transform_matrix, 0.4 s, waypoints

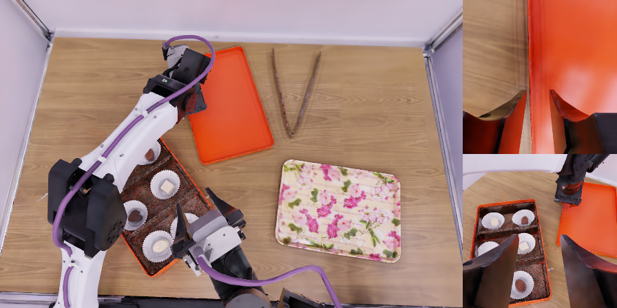R 236 61 272, 86 51 -6, 51 -86 1, 50. L 528 125 33, 54 16 -83, 29 -96 1, 28. Camera 171 3 752, 29 1 -96, 3 -100 0
right matrix: 0.049 0.510 0.859 0.236 0.035 -0.860 0.509 0.061 0.998 0.005 -0.060 0.272; gripper: 0.050
left matrix: 0.792 0.288 0.538 0.528 0.243 -0.958 0.155 0.125 0.560 0.008 -0.828 0.033; gripper: 0.028

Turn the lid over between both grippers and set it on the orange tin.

right matrix: 0.049 0.510 0.859 0.236 0.036 -0.860 0.509 0.061 0.998 0.006 -0.061 0.272
left matrix: 0.815 0.286 0.504 0.521 0.243 -0.958 0.151 0.130 0.526 -0.001 -0.851 0.018
